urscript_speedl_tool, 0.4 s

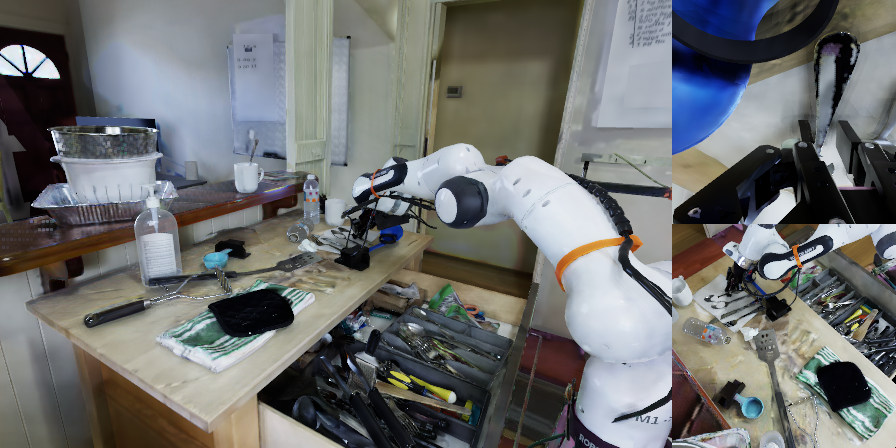R 90 445 1300, -34 84 44, -79 0 -61, 24. Camera 464, 1 30 95, 100 -2 0

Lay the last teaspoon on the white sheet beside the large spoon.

speedl(in_tool([-0.035, 0.003, -0.081, 0.00, 0.02, -0.01]), a=5)
rq_move(149)
